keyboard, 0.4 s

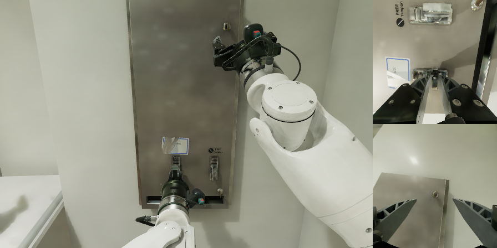R 123 -21 641, -13 -46 88, 98 -18 5, 78. L -33 390 706, 0 1 100, 1 100 -1, 12. Camera 550, 0 30 96, 100 0 0

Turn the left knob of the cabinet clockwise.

L> a1 j46 x4
